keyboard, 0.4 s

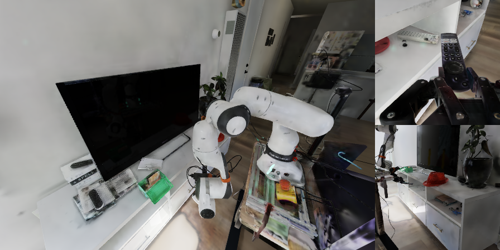R 143 815 602, 12 40 91, 99 -2 -12, 38. Camera 958, 1 53 85, 100 -2 0

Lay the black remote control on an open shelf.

> a50 f56 w25 k1 q17 x38
